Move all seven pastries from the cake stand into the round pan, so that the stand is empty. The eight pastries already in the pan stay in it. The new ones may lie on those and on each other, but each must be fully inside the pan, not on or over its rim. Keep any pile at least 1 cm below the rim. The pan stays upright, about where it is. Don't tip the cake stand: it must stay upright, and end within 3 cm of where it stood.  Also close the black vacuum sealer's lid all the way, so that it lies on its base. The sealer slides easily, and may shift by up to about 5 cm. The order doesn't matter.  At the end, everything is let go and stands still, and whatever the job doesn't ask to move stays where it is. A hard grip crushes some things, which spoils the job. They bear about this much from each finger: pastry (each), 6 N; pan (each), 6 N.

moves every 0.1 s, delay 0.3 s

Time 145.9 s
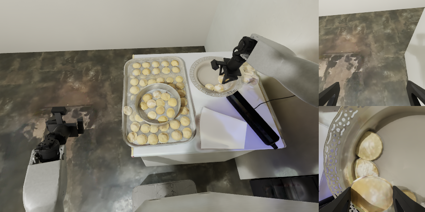C563 R584668375484599497497503600053e639595282 L403669320485560579599513509089e440641172 E494563

R430504472500491500500
R431502473500491500500e472520509
R430503473500491501500e469521509
R429504473500492501500
R436511474500492500500
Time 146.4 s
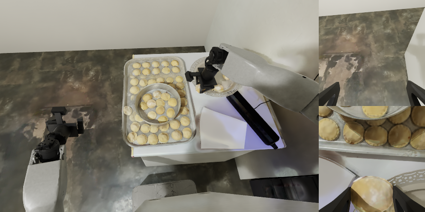C563 R555670363486599494485504599053e632599284 L403669320485560579599513509089e440641172 E494563

R442514477500493500500
R454521483500495501500
R463527487501496501500
R478536492
R488542492
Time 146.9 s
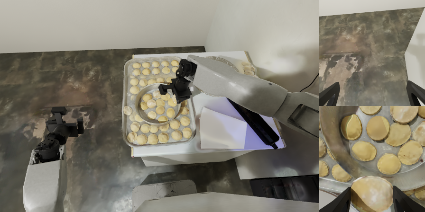C563 R523674349487599492471504596053e617608288 L403669320485560579599513509089e440641172 E494563

R496541496
R499535498
R499526499
R498520499e490512494
R497512499e492509495
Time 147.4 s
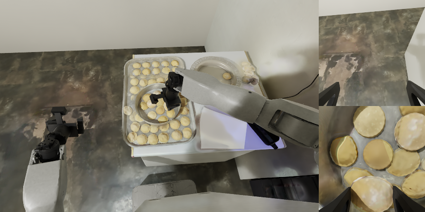C563 R515689346487599492469503595053e608615287 L403669320485560579599513509089e440641172 E494563

R496508497
R497505498
R498503500
R498503500
R498502500
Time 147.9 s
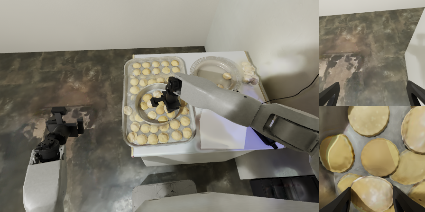C563 R516695346487599493469503595053e606618284 L403669320485560579599513509089e440641172 E494563

R498502499
R499502500
R500502500
R500502500
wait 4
R500501500500500500514
R500502500500500500513
R500502500500500500508
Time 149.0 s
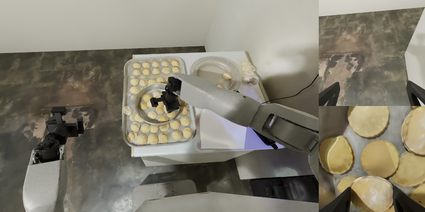C563 R515695346487599492469503595053e605618284 L403669320485560579599513509089e440641172 E494563

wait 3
R500495500
R500489500
R500474500
R501463501
R507456508
